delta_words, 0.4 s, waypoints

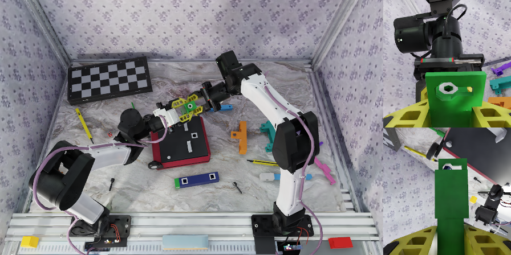R -3 743 514, -83 54 -13, 42 47 -78, 20. L -12 702 483, 90 -12 42, 42 47 -78, 25. Camera 953, 0 86 50, 100 0 0

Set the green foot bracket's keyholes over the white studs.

R up 1 near 1 close 13 L right 0 tipaway 0 open 20
